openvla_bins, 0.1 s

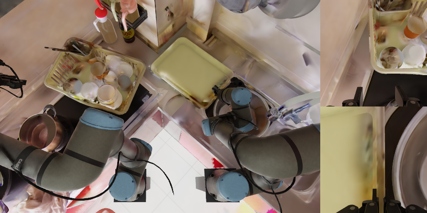R 317 -63 1246, -7 -7 100, 71 70 10, 8. L -593 -110 944, 19 -9 98, 93 35 -15, 49. Camera 1218, -4 -30 -95

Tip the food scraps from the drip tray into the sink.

128 128 129 128 128 128 1 128 128 128 128 128 128 141
